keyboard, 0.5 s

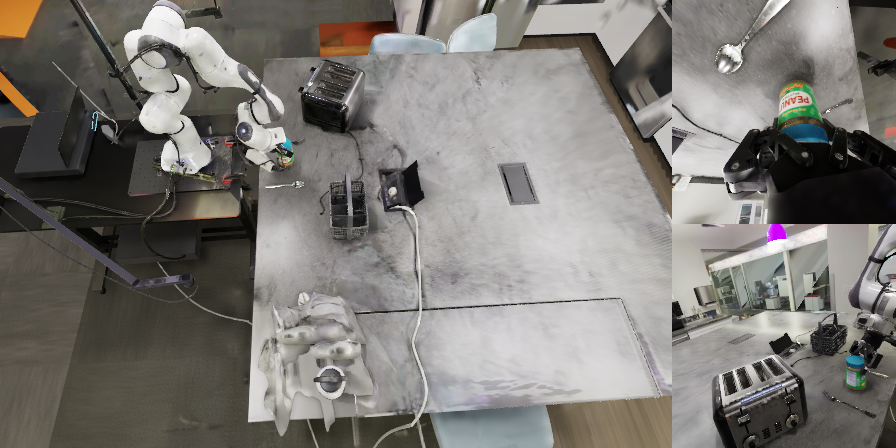R -234 1353 1062, 29 86 41, -81 -1 58, 76. Camera 1447, 0 89 45, 100 0 0

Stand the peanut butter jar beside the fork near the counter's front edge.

> x40
